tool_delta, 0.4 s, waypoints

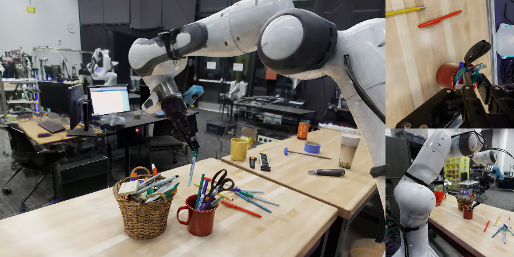R 17 222 689, 51 78 -37, 42 -60 -68, 11. Camera 428, 1 23 97, 100 -6 0

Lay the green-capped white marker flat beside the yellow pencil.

R510504502500504496489
